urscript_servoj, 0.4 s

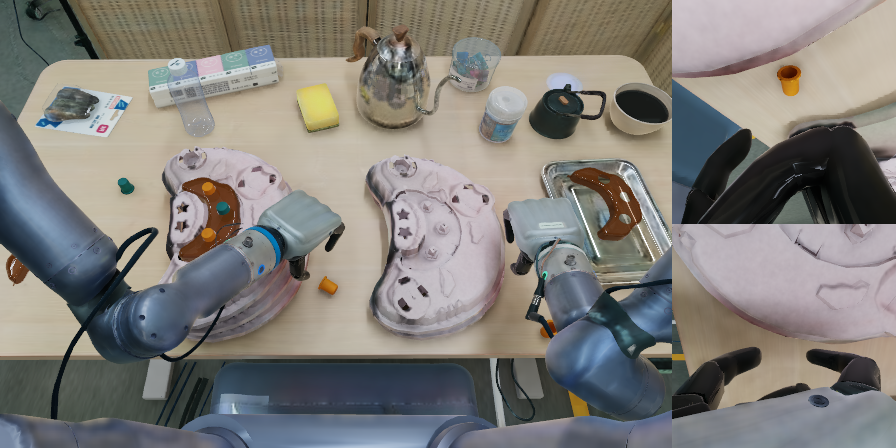R joints 57 -93 -16 -117 -15 105 -38, 323 -260 91, 3 4 -100, 100 -1 3, 37, tips 1 96 117, -10 126 142, -19 80 94, -33 81 77, -49 81 65. L joints -65 -93 0 -118 28 75 59, 305 41 99, -22 -29 -93, 80 -60 -1, 47, tips 16 90 120, 36 128 140, 34 77 90, 45 78 69, 61 79 61. Camera 4 4 700, 52 1 -86, 1 -100 -1
servoj([0.9932, -1.6268, -0.2773, -2.0460, -0.2635, 1.8376, -0.6691]) # right
rq_move(159) # right
set_thumb([0.001, 0.096, 0.117]) # right
set_index([-0.010, 0.126, 0.142]) # right
set_middle([-0.019, 0.080, 0.094]) # right
set_ring([-0.033, 0.081, 0.077]) # right
set_little([-0.049, 0.081, 0.065]) # right
servoj([-1.1398, -1.6236, -0.0022, -2.0558, 0.4951, 1.3101, 1.0282]) # left
rq_move(134) # left
set_thumb([0.016, 0.090, 0.120]) # left
set_index([0.036, 0.128, 0.140]) # left
set_middle([0.034, 0.077, 0.090]) # left
set_ring([0.045, 0.078, 0.069]) # left
set_little([0.061, 0.079, 0.061]) # left

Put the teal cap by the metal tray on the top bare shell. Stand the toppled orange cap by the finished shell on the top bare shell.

servoj([0.8260, -1.5336, -0.4828, -1.9645, -0.3322, 1.8310, -0.6065]) # right
rq_move(142) # right
set_thumb([0.002, 0.096, 0.117]) # right
set_index([-0.010, 0.125, 0.142]) # right
servoj([-1.1261, -1.8082, 0.0472, -1.8080, 0.5711, 1.2445, 0.9941]) # left
rq_move(141) # left
